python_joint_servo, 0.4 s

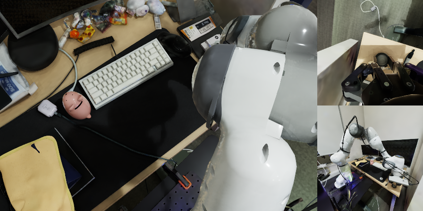R joints -55 32 -13 -116 15 148 -89, 221 -555 23, 0 0 -100, -17 99 0, 37. Camera 125 12 936, 25 -25 -93, -71 -71 0
arm.servo_j([-0.952, 0.564, -0.231, -2.029, 0.256, 2.591, -1.550])
arm.gripper.move(0.037)

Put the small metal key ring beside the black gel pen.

arm.servo_j([-0.959, 0.592, -0.227, -2.002, 0.258, 2.594, -1.553])
arm.gripper.move(0.000)
